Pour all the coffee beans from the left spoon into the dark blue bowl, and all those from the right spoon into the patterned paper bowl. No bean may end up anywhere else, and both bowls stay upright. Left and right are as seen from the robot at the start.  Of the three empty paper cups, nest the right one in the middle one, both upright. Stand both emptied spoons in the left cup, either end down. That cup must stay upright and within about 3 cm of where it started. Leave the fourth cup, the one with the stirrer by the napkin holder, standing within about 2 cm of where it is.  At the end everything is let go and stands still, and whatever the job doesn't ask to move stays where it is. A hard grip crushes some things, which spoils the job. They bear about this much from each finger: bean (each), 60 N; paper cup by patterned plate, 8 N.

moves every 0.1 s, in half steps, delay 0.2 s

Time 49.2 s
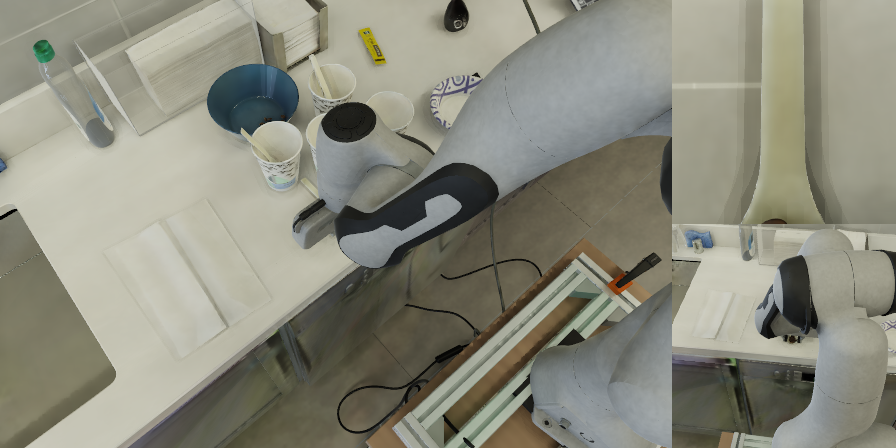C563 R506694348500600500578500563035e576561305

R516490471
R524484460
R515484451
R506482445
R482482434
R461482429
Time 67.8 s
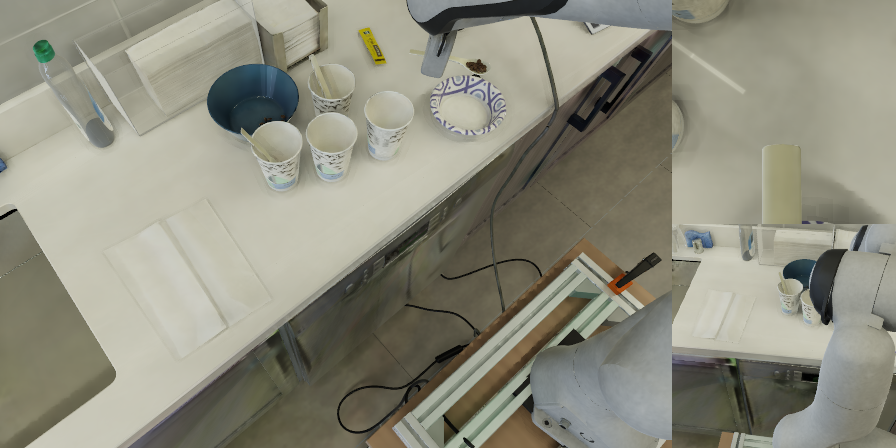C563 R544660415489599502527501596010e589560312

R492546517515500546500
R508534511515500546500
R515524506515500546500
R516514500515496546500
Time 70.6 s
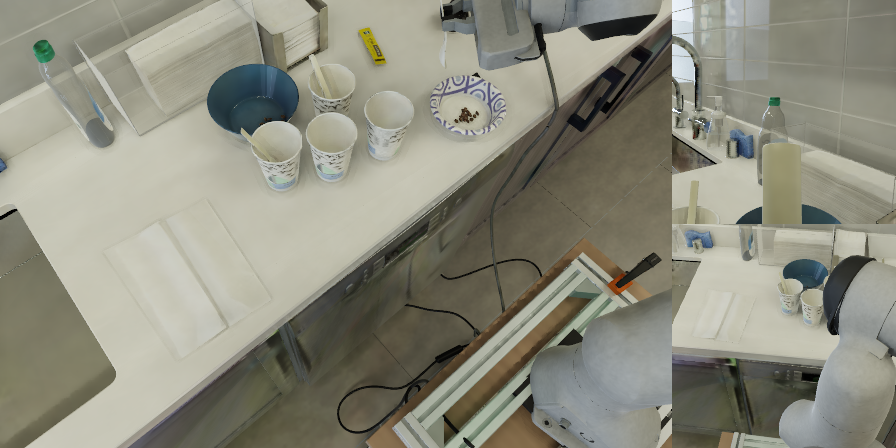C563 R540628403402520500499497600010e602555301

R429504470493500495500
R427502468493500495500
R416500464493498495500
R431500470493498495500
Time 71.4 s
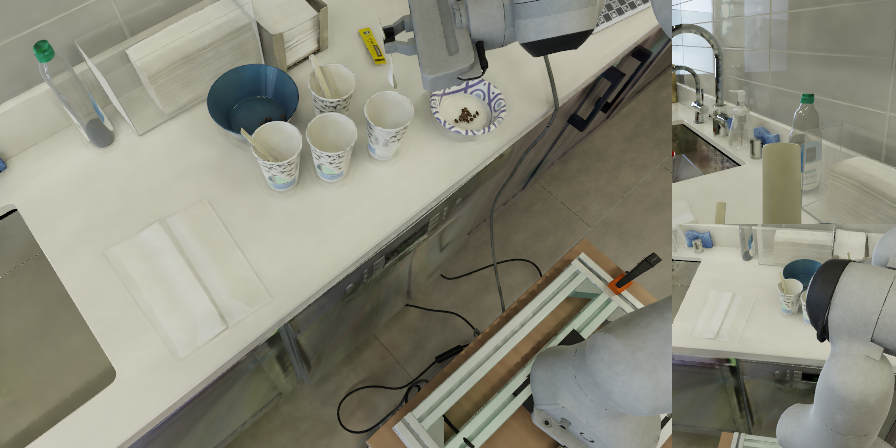C563 R518629394403523495494497600010e598554298

R425500469495498497500
R423498469495498497500
R414498468495498495500
R425498475495498495500
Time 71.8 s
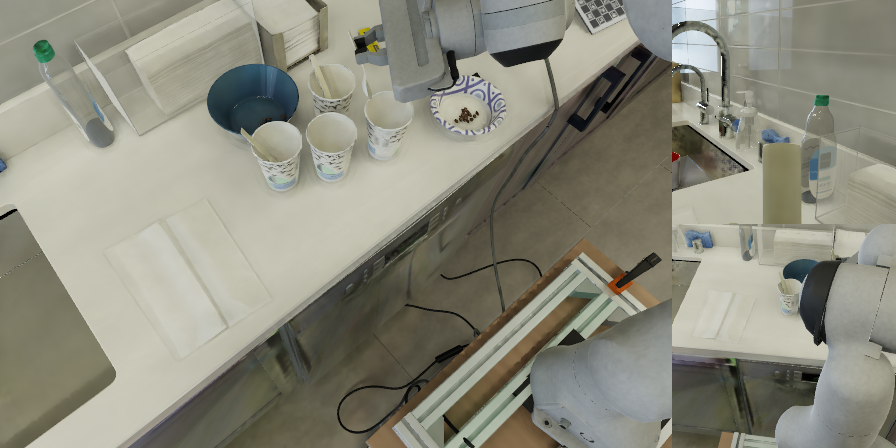C563 R508630388403523493493498600010e596554298

R420496476495498497500
R414496478495498497500
R404496478495498497500
R417498486495498497500
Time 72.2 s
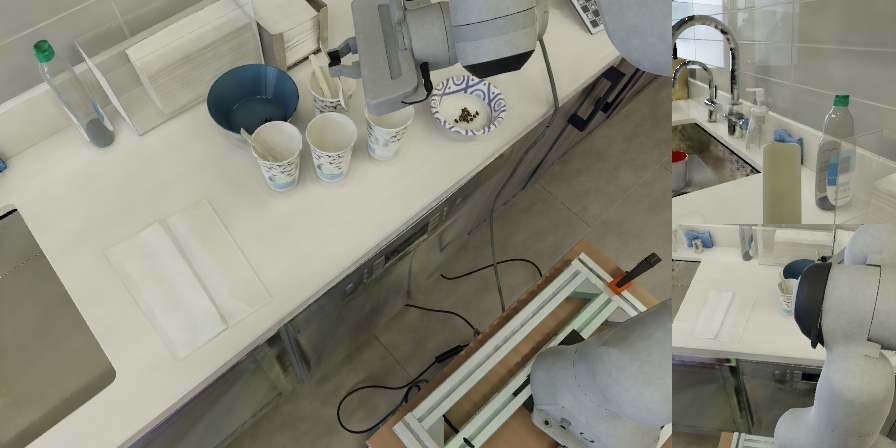C563 R498630382403525492491498600010e595554297

R411502485493496497500
R405506488493496497500
R395510485493496497500
R410510493493498497500
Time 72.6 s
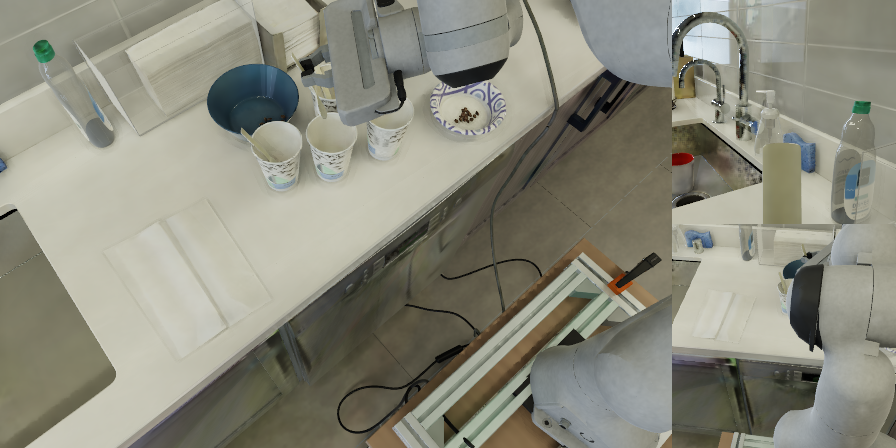C563 R488629376404526490489497599010e593555296

R412524493493498497500
R416538494493498497500
R431564500494500499500
R446586506
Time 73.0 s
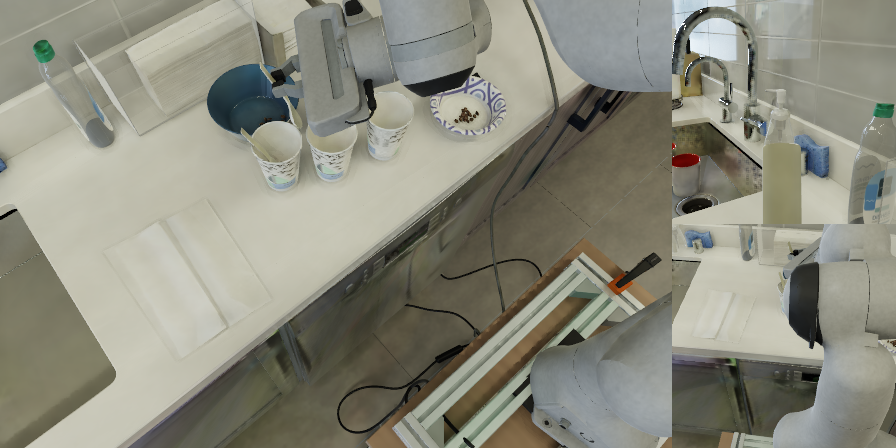C563 R478630372405527488487497599010e589556298

R459574512
R472582516
R476578518
R476564516
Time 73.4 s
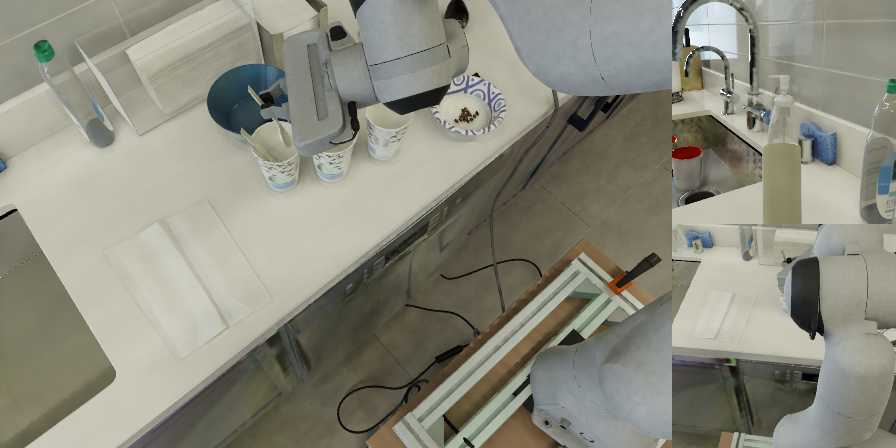C563 R474640370405528487487500599010e585558303

R478562515
R478556513
R478552513
R478546513
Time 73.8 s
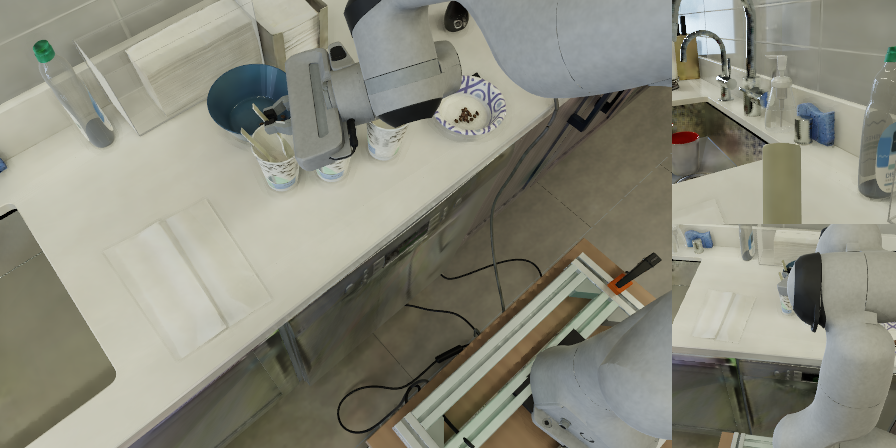C563 R474651371405529488488499599010e582560308

R477540511
R475526512
R475522512
R475520510
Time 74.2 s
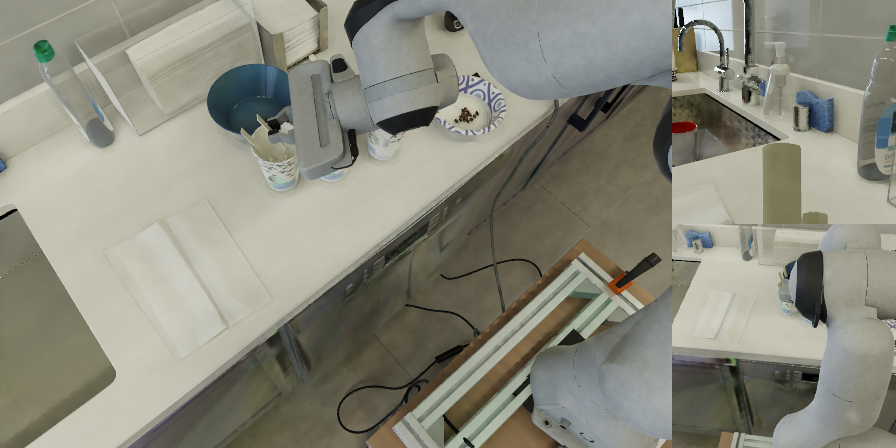C563 R475656371405529489488499599010e580562310

R475522510
R475526510
R475528510
R475524512
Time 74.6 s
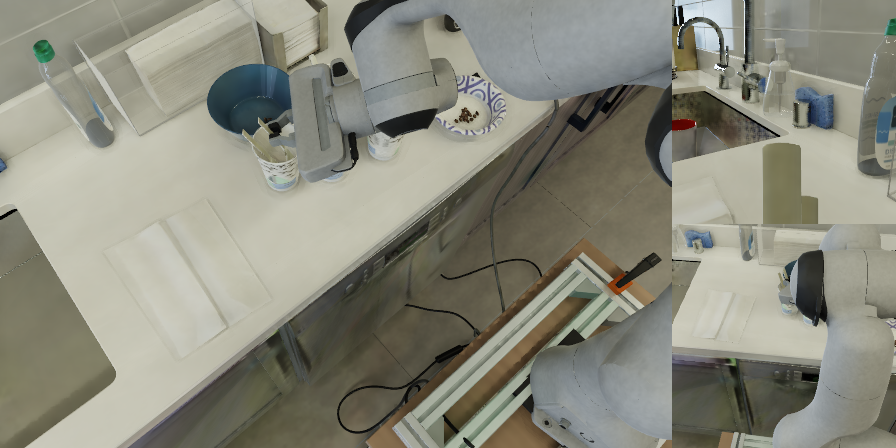C563 R475658371405529489488499599010e579562311

R475518512
R475512512
R473510510
R473508510
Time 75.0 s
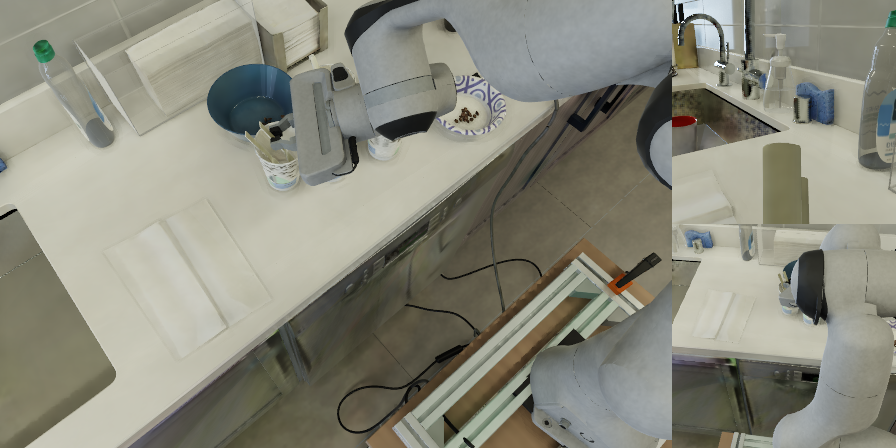C563 R475660371405529488488499599010e579563312

R477510509
R483510509
R493506505
hold
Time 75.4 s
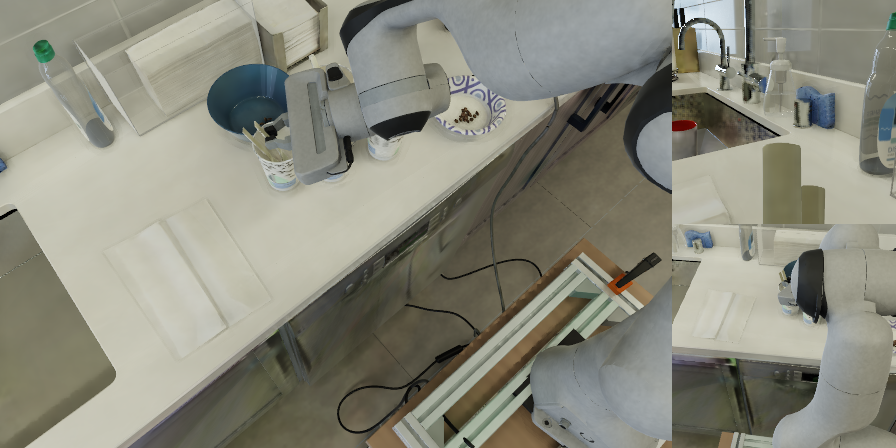C563 R472661372405528487487500599010e577564314

R502496500
R504492497
R503494495
R503494495
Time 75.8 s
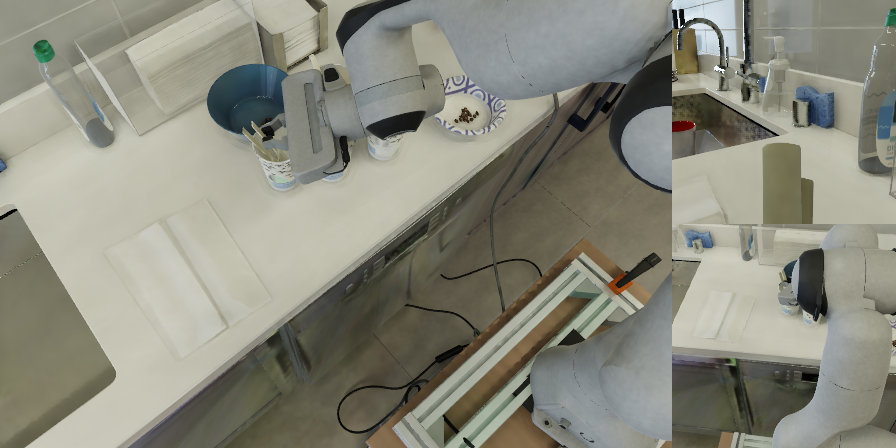C563 R471662373405527487487500599010e576566316

R503494495
R503494495
R503494495
R506494497
R506496497
R505498495
R505500495
R505502495
R505502495
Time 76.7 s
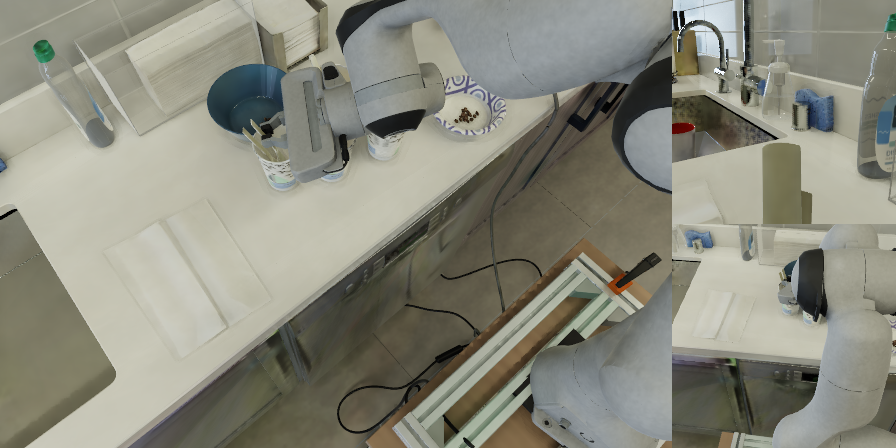C563 R471661373404527487487499599010e576565315

R504502497
hold
hold
hold
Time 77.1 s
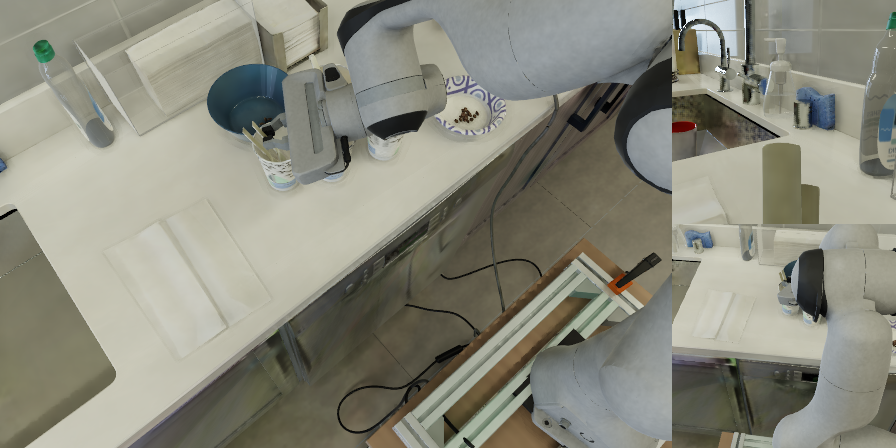C563 R472661372405527487487500599010e576565315

hold
R500500502500500500518
R500500502500500500518
R500500502500500500511
hold
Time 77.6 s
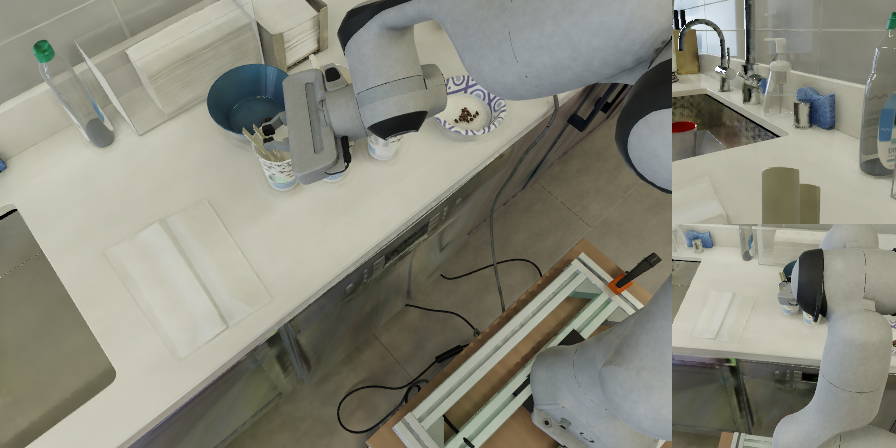C563 R472661372405527487487500599023e577565315

hold
hold
hold
hold
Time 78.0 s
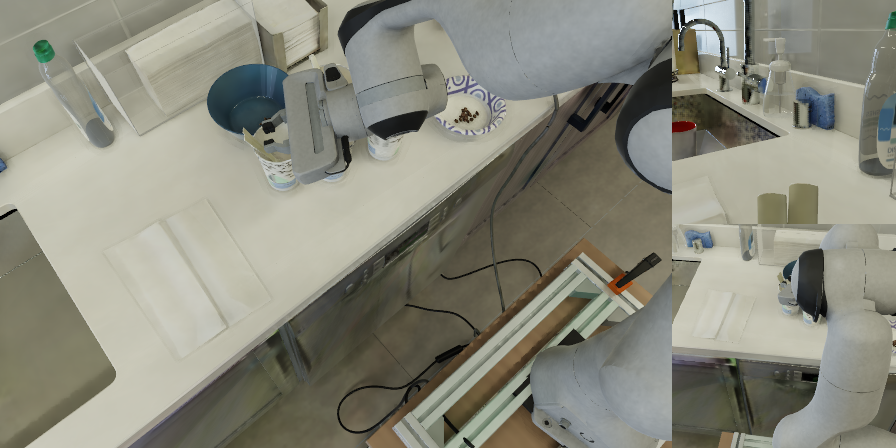C563 R472661373405527487487500599026e577565314

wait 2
R506488501499500494500
R512476502500500488500
R531456505502500473500
R547440505504502459500
R564446509505508451500
R576460511505514451500
R584484510503520451500
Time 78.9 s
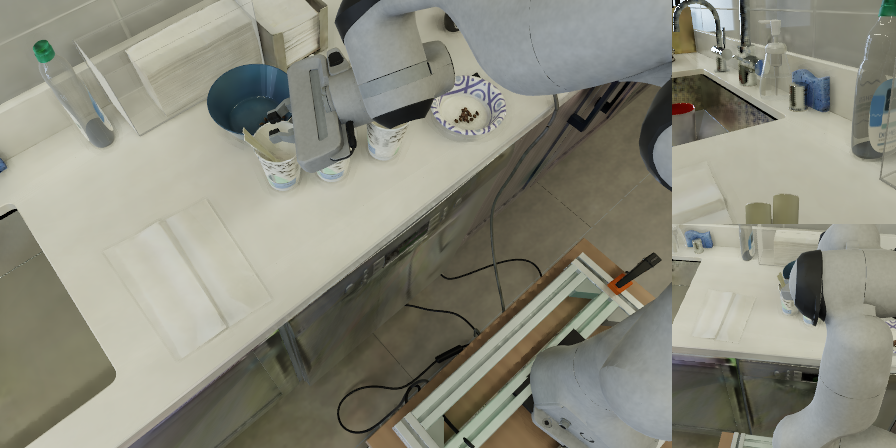C563 R476656375408539489488501599026e580562310

R589504513499522452500
R589516515497522452500
R586516518495522452500
R584514520493524453500
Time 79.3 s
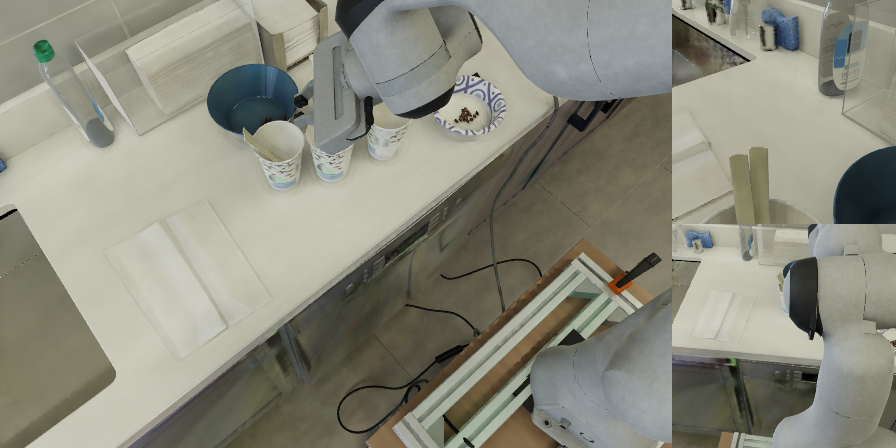C563 R488652378420560498499502600026e585557302

R582510520491526455500
R582508520491526455500
R582508518490526457500
R582508520488526457500
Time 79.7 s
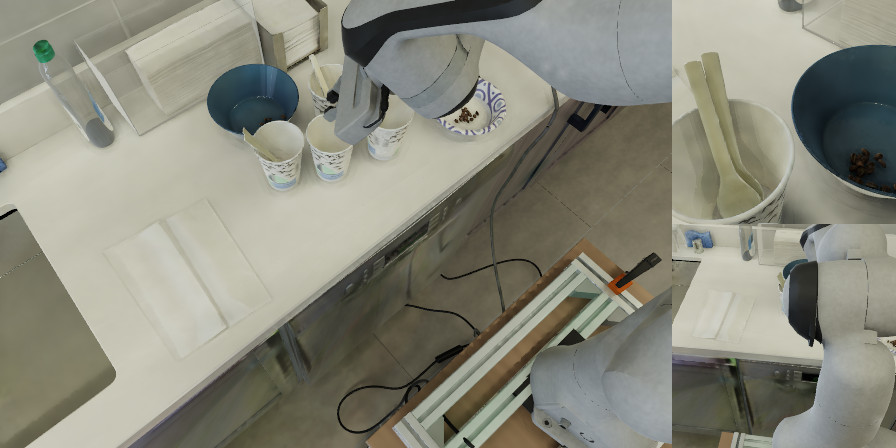C563 R501653382437577503513506599026e589556298

R584508520486526458500
R584508520482524458500
R586506520480524461500
R584506524478526461500
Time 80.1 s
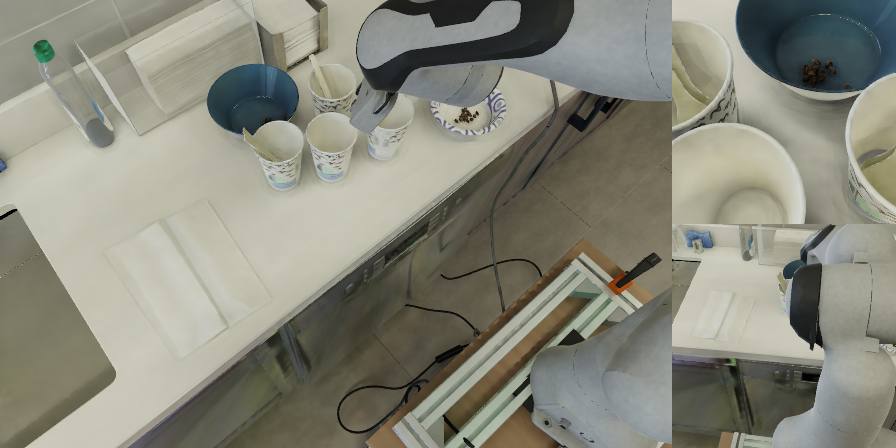C563 R513655386456590505528508596026e592555297

R577502525478524463500
R554500524484518472500
R542498524486516476500
R536500523489514477500
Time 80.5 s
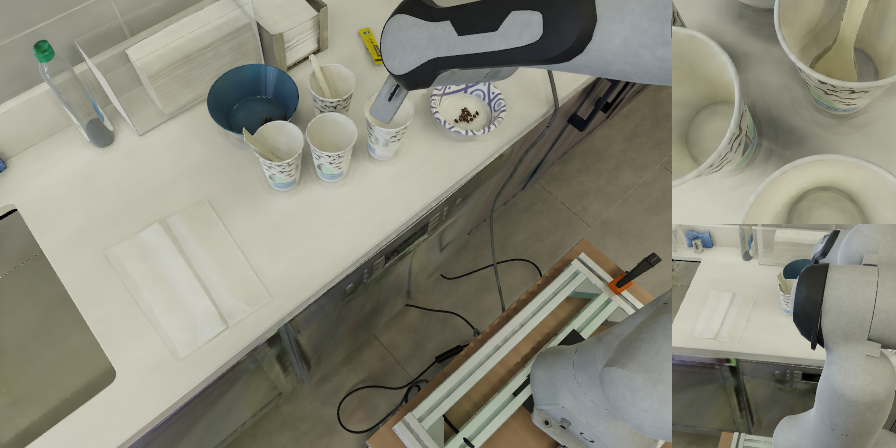C563 R526656388473596499543512590026e594554297

R534504523489512477500
R530506526489510479500
R526506526491508483500
R520508527491506483500
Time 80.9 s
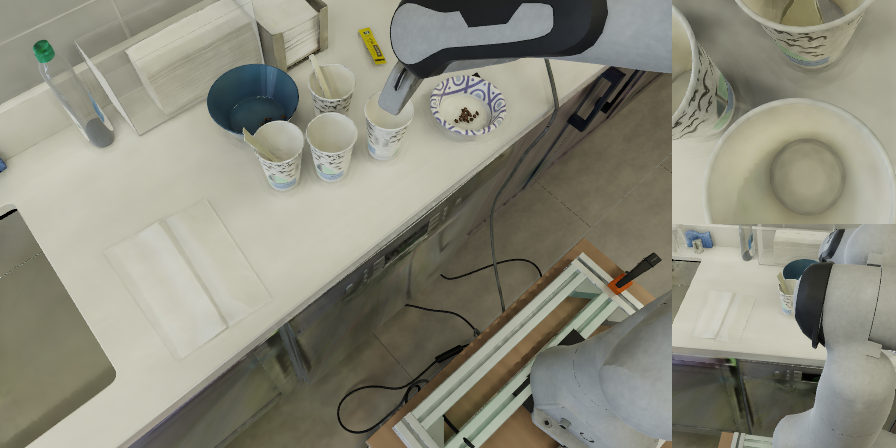C563 R532655388482598494551514585026e595554297

R518510528491506483500
R516512528491506483500
R517512530492506485500
R512512528494504487500
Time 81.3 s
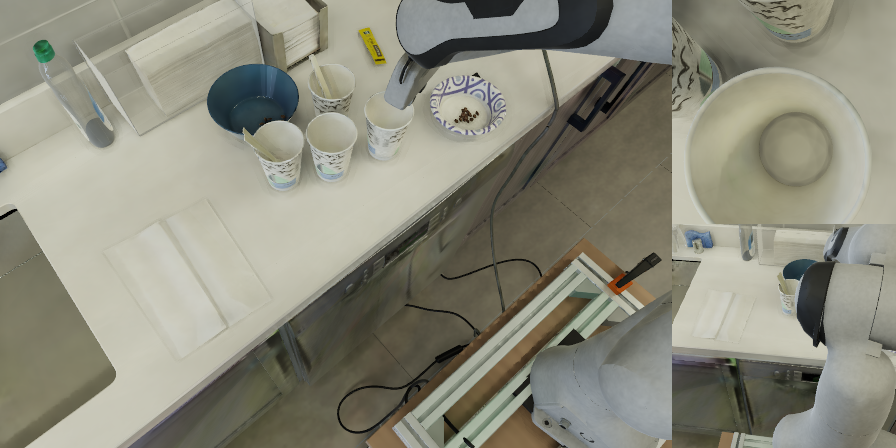C563 R535654389485599491555515582026e595554298

R508512525496502488500
R504510524499500490500
R501510522499498490500
R501510520499498490500
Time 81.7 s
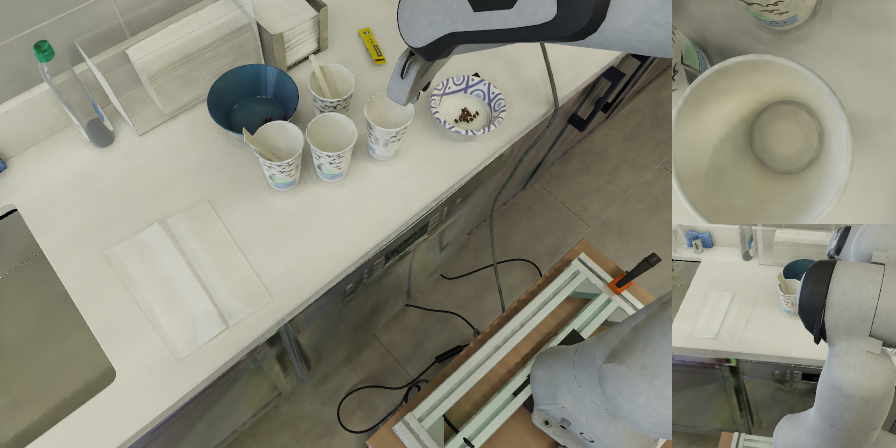C563 R537655390487599489557516580026e595555299

R501510520499498490500
R501510520499500492500
R498508514
R499504508
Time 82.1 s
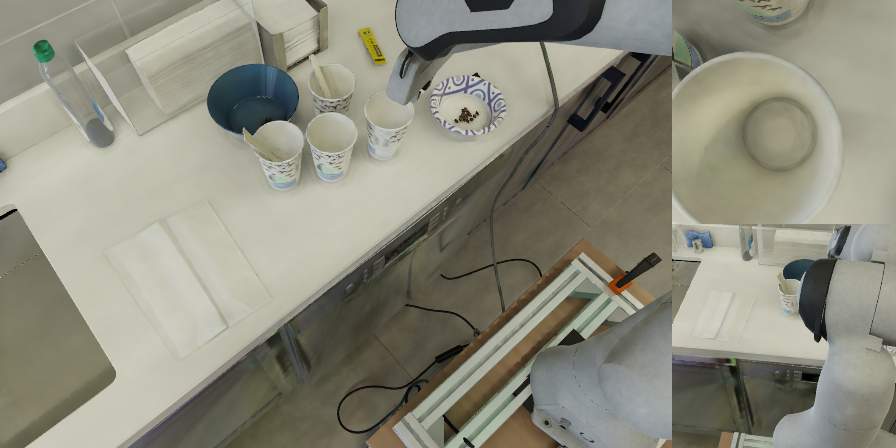C563 R537655391490599489557515581026e594555300

hold
R499496496
R499494494
R501496494
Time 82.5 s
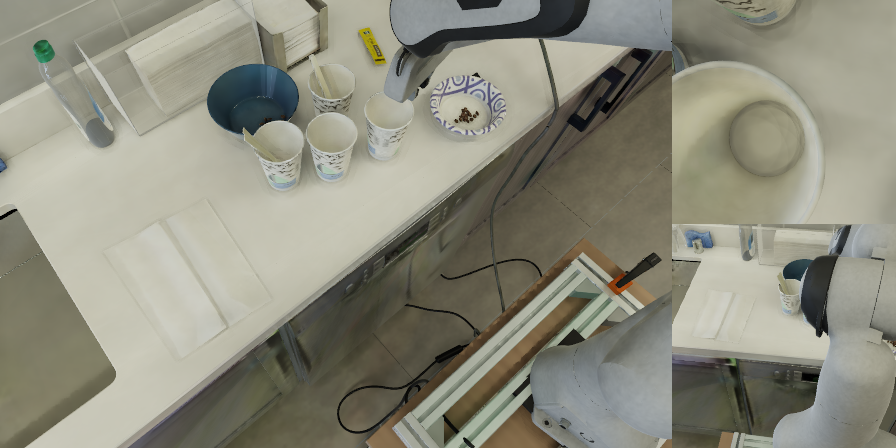C563 R537657393492599488558514581026e592556303

R501496496
R503496495
R503496495
R503496495
R503496495
R503496495
R503498495
R503500495
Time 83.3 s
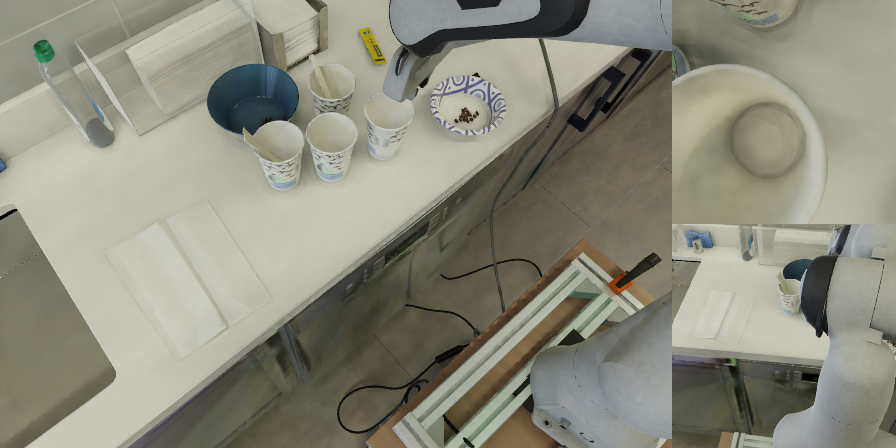C563 R537656393492599488558514581026e592556303

R503502495
R503504495
R501504496
hold
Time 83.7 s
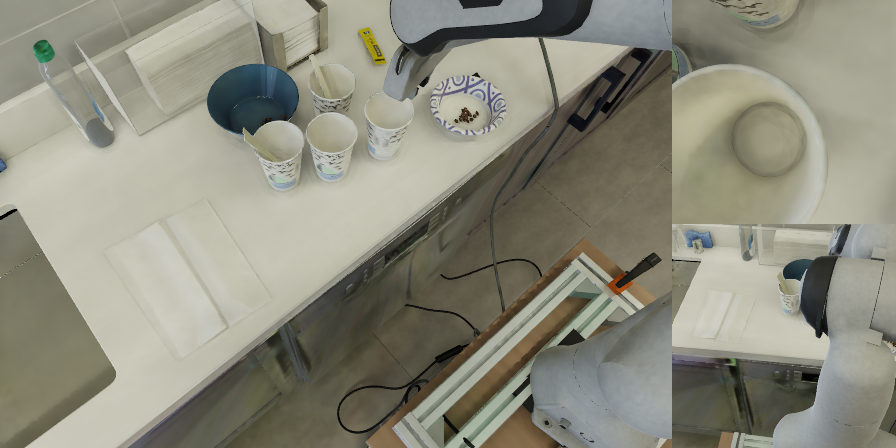C563 R537656393492599488557514581026e593556302

hold
hold
hold
hold
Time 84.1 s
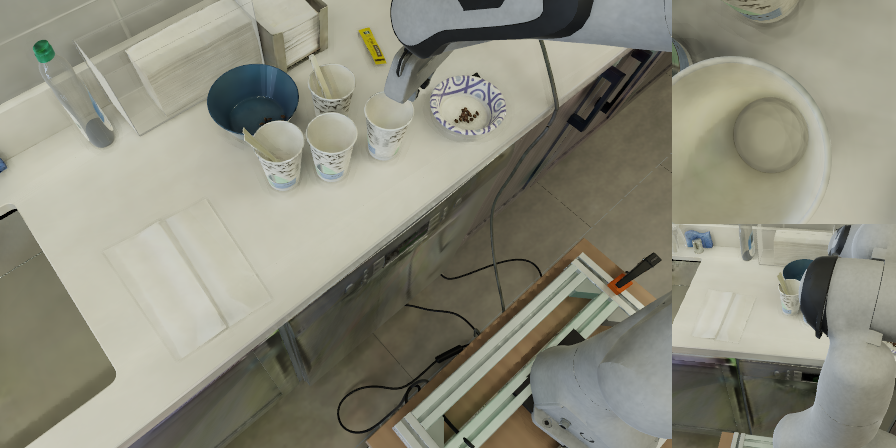C563 R537656392492599488558514581026e592556302

R490506516
R480512529
R473536538
R467554547
R465560548
R467566539
R470560531
R473552524
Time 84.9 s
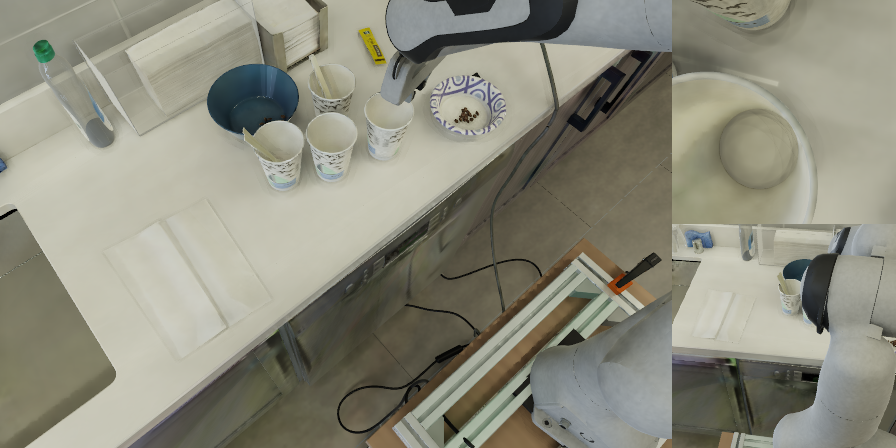C563 R536661395492599489558513580026e591557305

R475544520
R477530520
R476526518
R478526515
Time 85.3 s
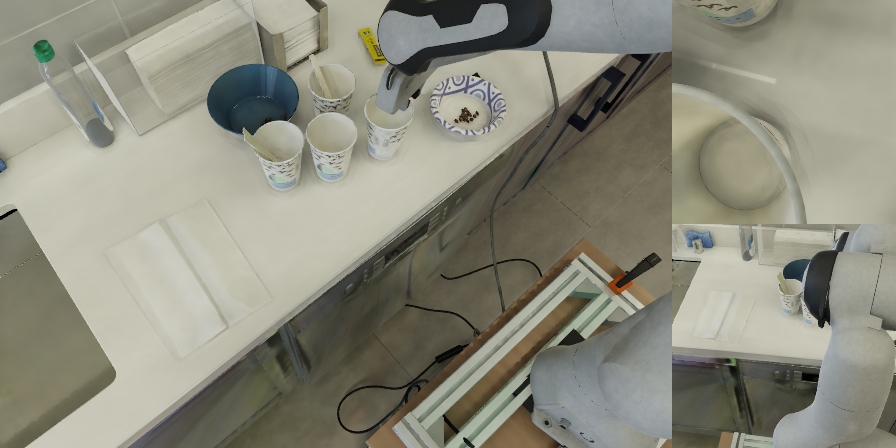C563 R535667396494599489558513580026e588559309

R478530515
R478534515
R480536513
R480532513
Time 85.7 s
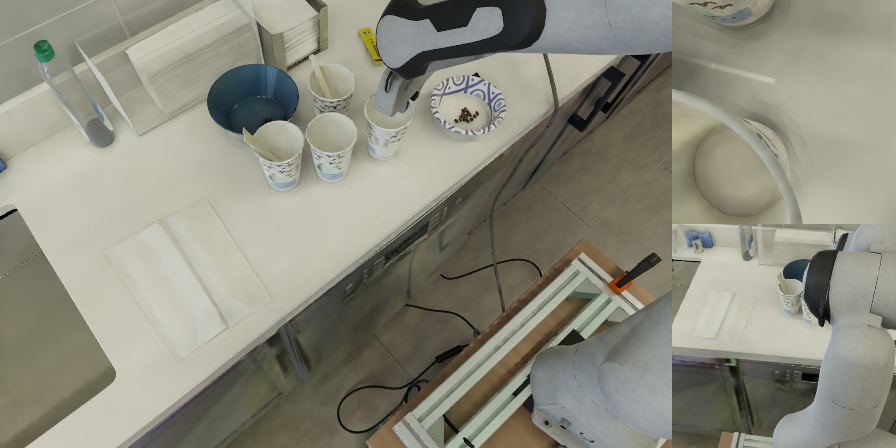C563 R535669396494599489558513580026e587559310

R480526513
R479520511499498506500
R479516511499498506500
R481516511499498506500
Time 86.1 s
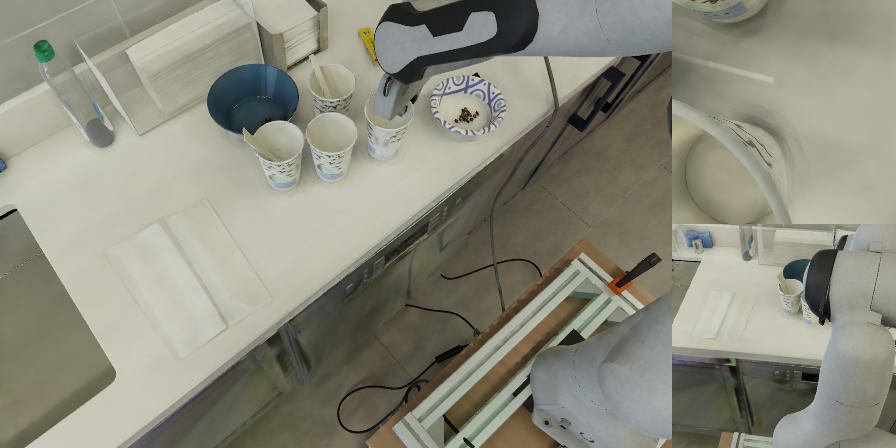C563 R535671397494599489558512580026e586560311

R481516511499498506500
R483514511
R488510512
R492504511
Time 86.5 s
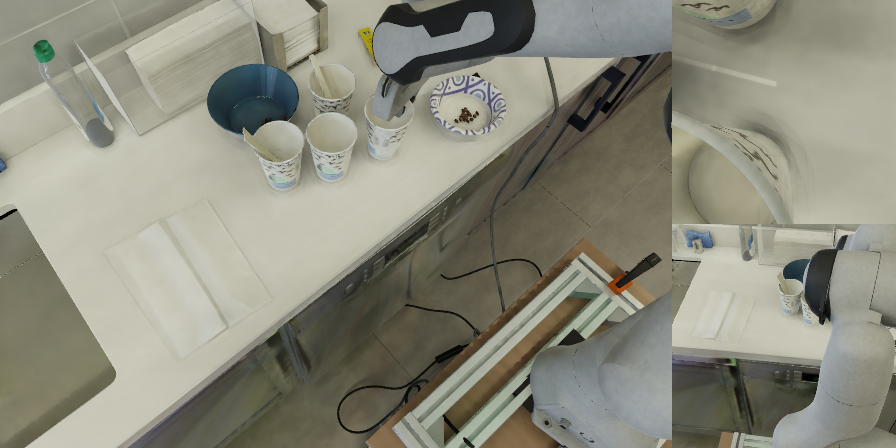C563 R534672397492599489558514581026e586561312

R495500509
R501498506
R502496502
R504496497
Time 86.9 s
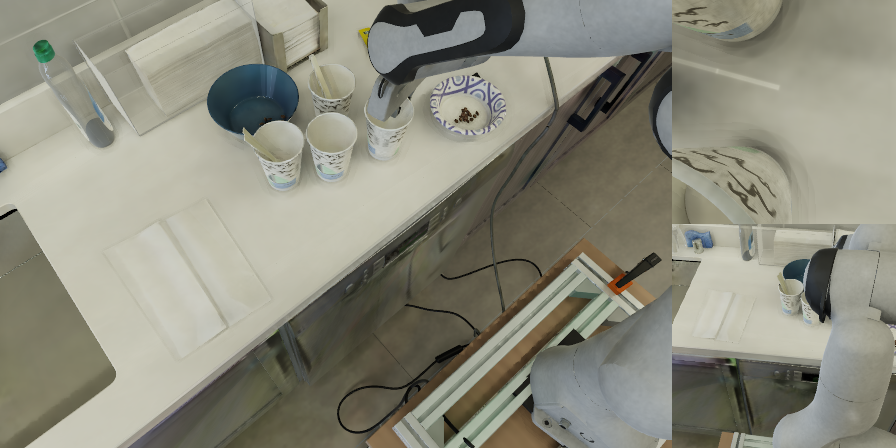C563 R532673398491599489557514581026e584562313

R503498495
R501498496
R501498496
R501498496
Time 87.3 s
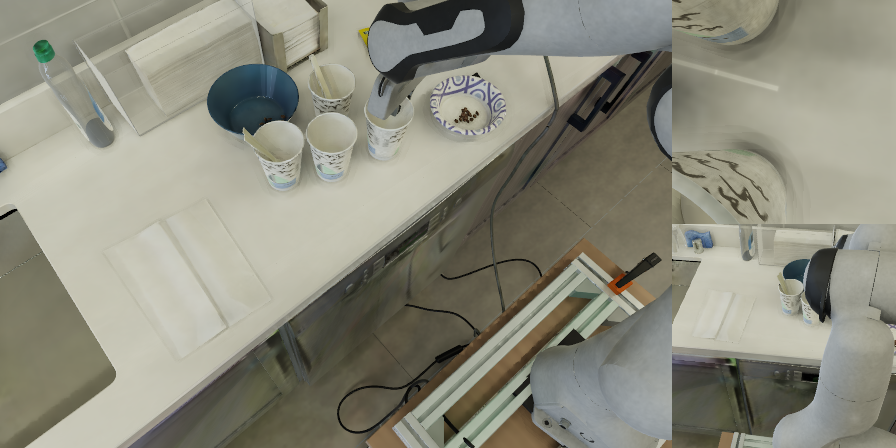C563 R532673399492599489557514581026e584562314

R503498495
R503498495
R503498495
R501498496
R501498496
R502498498
R502498498
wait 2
R502498498500500500481
R502498498500500500481
R502496498500500500494
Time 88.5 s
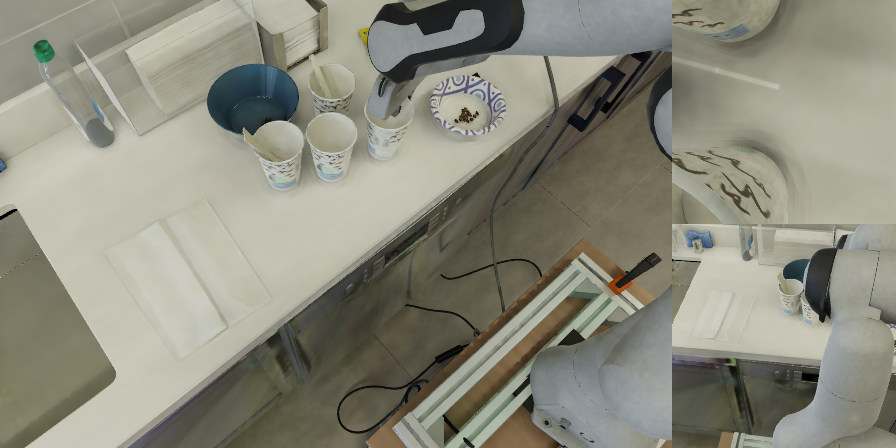C563 R532673398492599488557514581013e584562313

R502496498500500500506
R502498498500500500505
R502498498500500500505
hold
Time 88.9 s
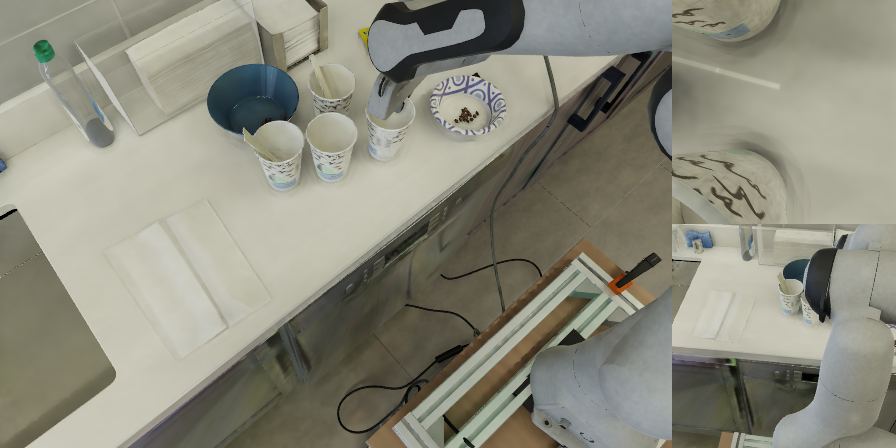C563 R532673398492599488557515581003e585562313

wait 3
R500486498
R500470498
R498428500
R498392500
R496360503
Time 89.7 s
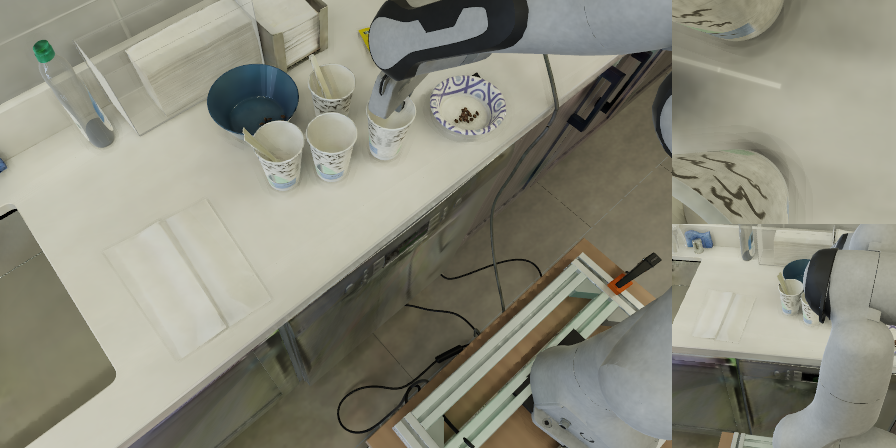C563 R532671398492599488557515581003e585561312

R495344507
R482358503504504497500
R469378498503504493500
R448424490505504491500
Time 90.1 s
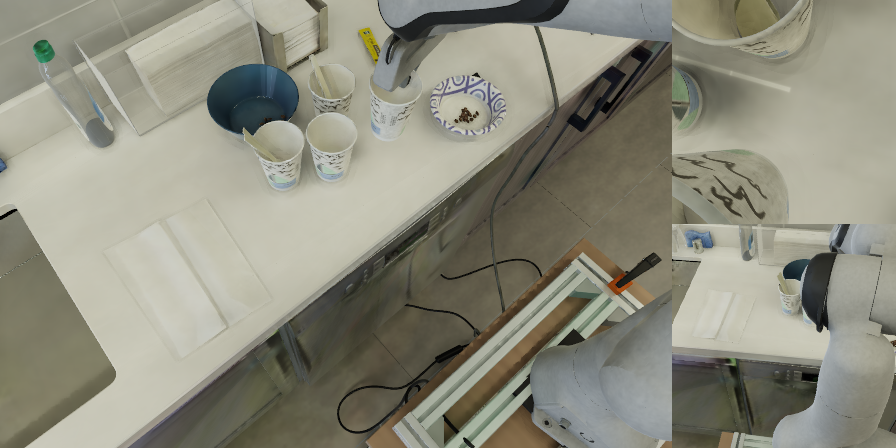C563 R532652396489598487555517581003e590557305

R429460482505504491500
R427488483504504489500
R427502483502502490500
R434506490502504490500
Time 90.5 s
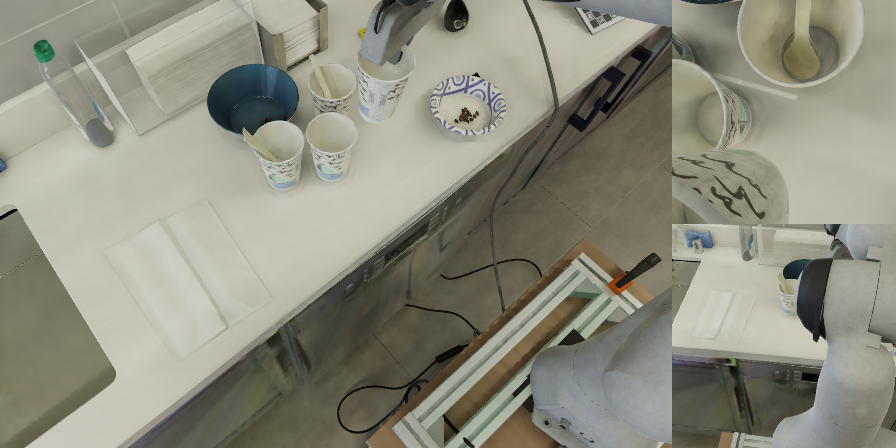C563 R523638391488598487556518581003e592555300

R441508499503504491500
R448510506503504491500
R455510511503504491500
R460510514503504491500
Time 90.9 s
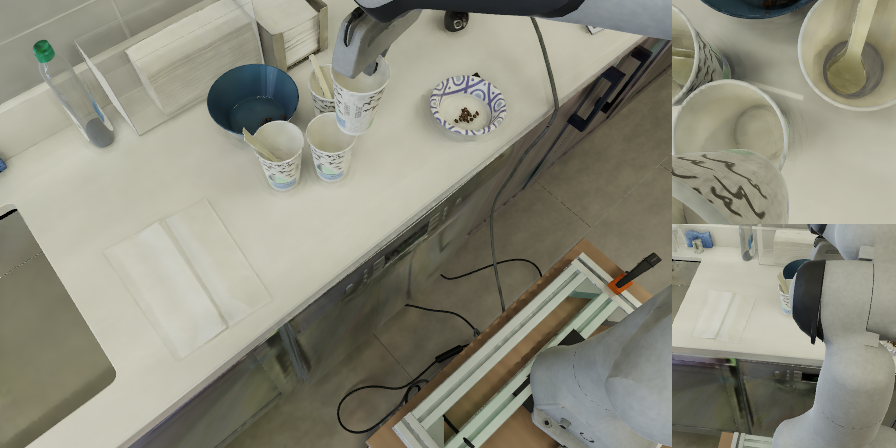C563 R516637386488598487555518581003e591556299

R464510515505504493500
R466510515505504493500
R468510517505504493500
R468510517505504493500
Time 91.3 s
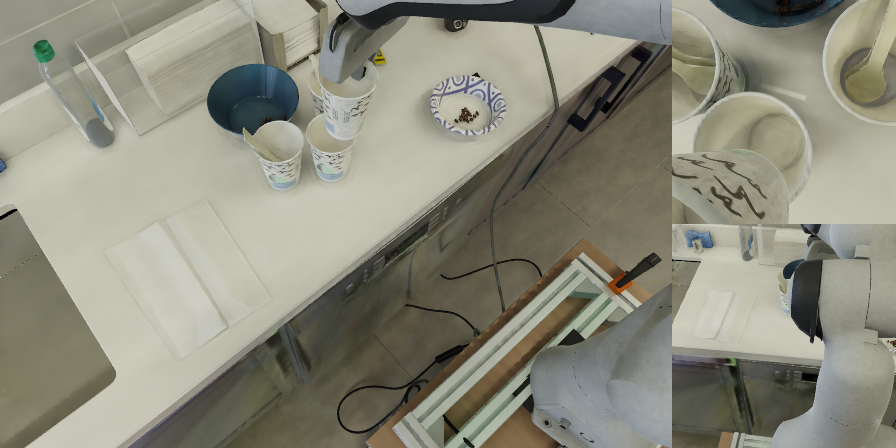C563 R512638384489598486555518582003e589556300

R466510517505504493500
R471510521505504493500
R475510522505506493500
R480510525505506493500
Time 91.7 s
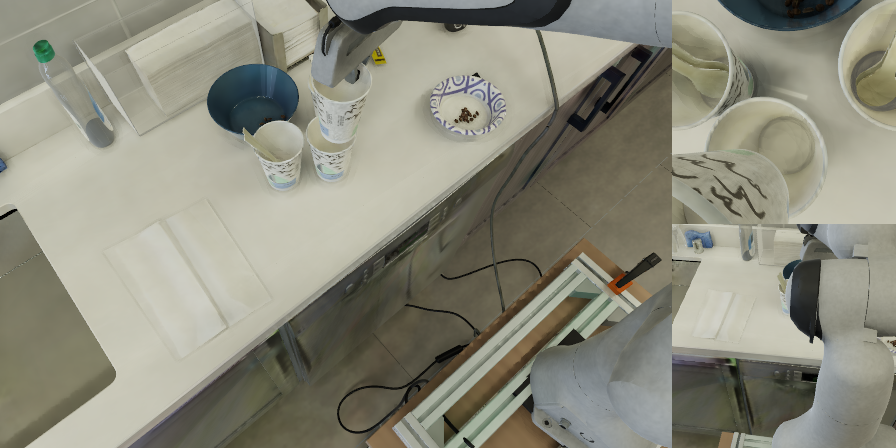C563 R509638383489598486555518582003e589556300

R481508525505504493500
R483508525505504493500
R483508525505504493500
R485508522503504495500
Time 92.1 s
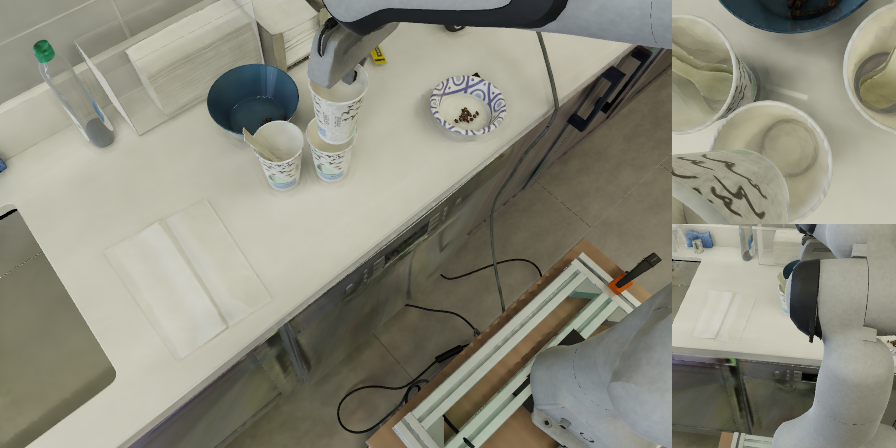C563 R508638383489598486556517581003e588556300

R489508518
R496506511
R501500506
R504496501
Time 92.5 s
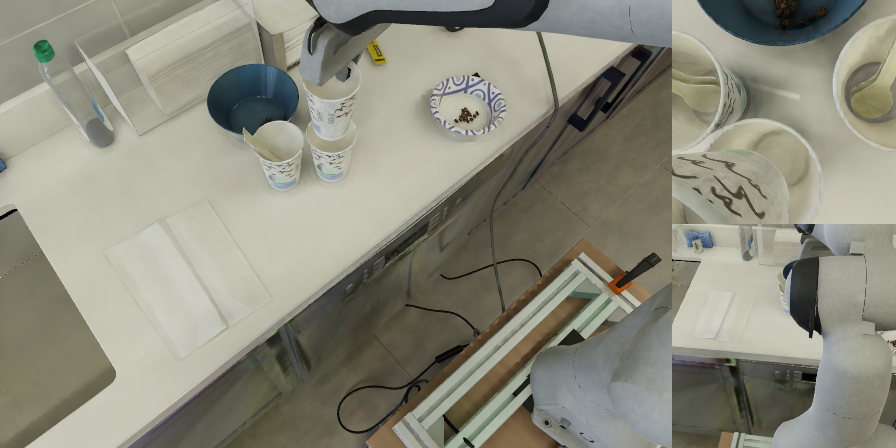C563 R506639385491599488557515581003e586557302

R506494499
R506496497
R505496495
R505498493
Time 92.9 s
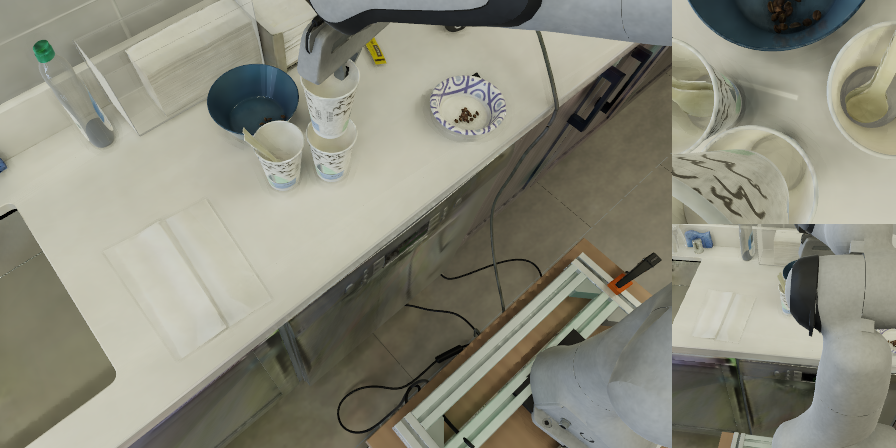C563 R506639386491599488558514580003e585558303

R503498493
R503498493
R505498493
R505498495
R505498495
R505500495
R505502495
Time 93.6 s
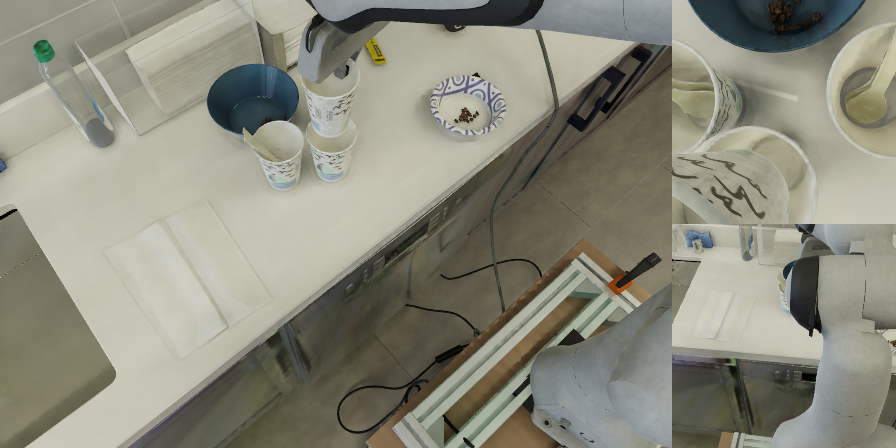C563 R506639386491599489558514581003e585558303

R503504495
R502502498
hold
hold
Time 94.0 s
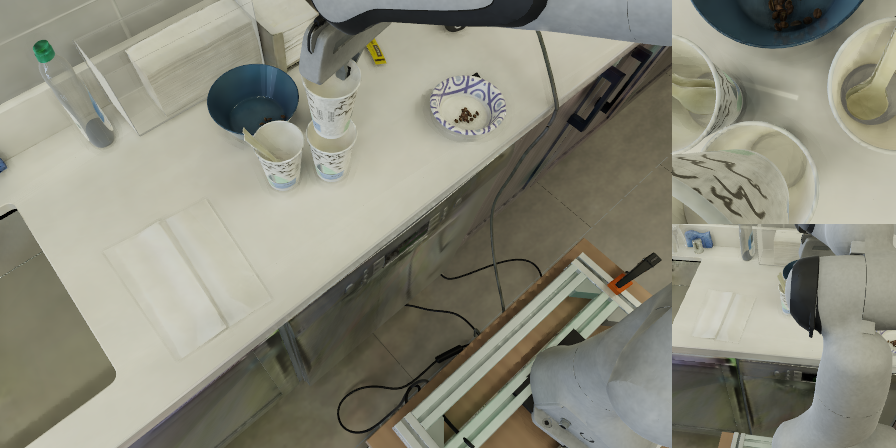C563 R507639386491599488558515580003e586557303

hold
R498518502
R498536502
R498564502
R496586503
R495582505
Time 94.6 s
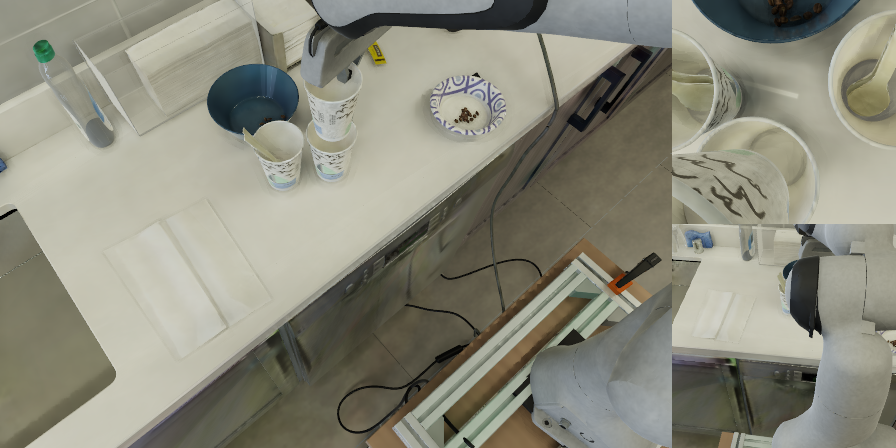C563 R507641385492599488558515580003e586557303

R491582507
R487572508
R485564508
R483556509
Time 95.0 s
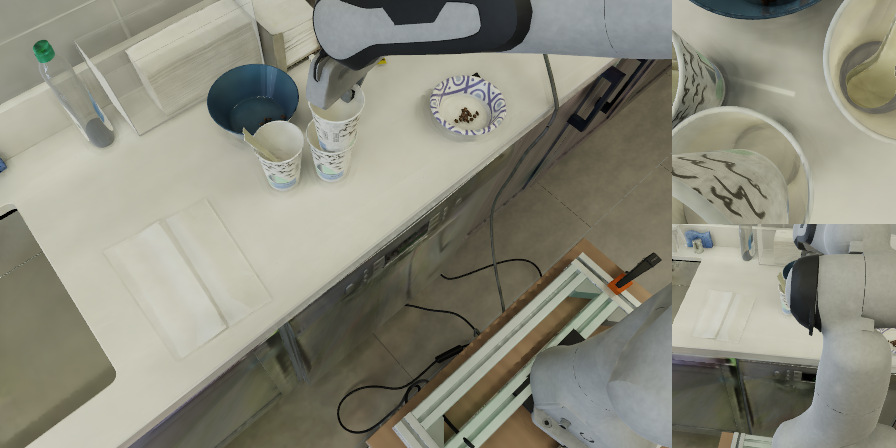C563 R509653385492599489559514580003e584558304

R483546507
R483540507
R481534505
R481532505
